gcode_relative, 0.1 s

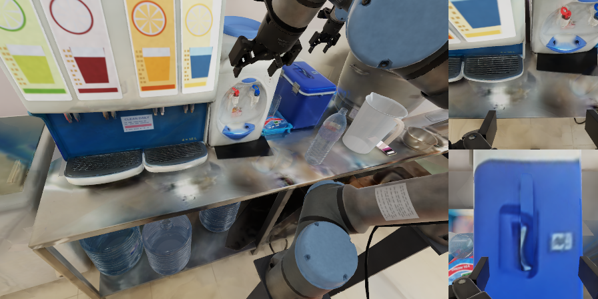R 845 -252 403, 25 0 -97, 1 -100 0, 88. L 371 360 537, 48 1 -88, 0 -100 -1, 87. Camera -79 616 765, 65 -31 -69, -32 -94 12

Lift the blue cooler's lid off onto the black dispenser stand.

T1 G91 G1 X8.0 Y0.6 Z-14.7 A0.0 B0.3 C0.2 S87.5
T2 G91 G1 X0.0 Y0.0 Z0.0 A0.0 B0.0 C0.0 S87.6
